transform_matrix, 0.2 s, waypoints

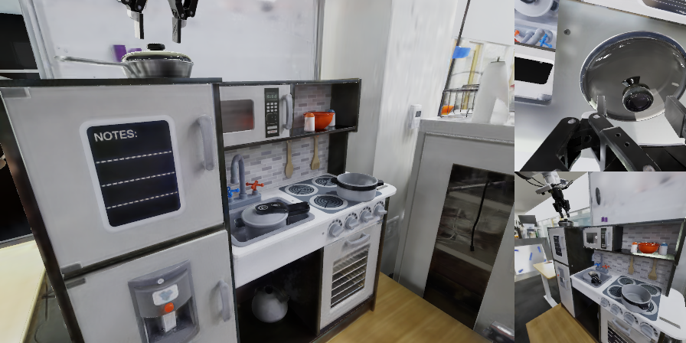R 650 208 441, 33 7 -94, -19 98 0, 60. Camera 157 332 342, 80 -51 -30, -55 -84 -4
matrix: -0.924 -0.189 0.332 0.650 -0.176 0.982 0.068 0.208 -0.339 0.004 -0.941 0.441; gripper: 0.060

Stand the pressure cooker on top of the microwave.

matrix: -0.896 -0.281 0.344 0.618 -0.261 0.960 0.104 0.167 -0.359 0.003 -0.933 0.457
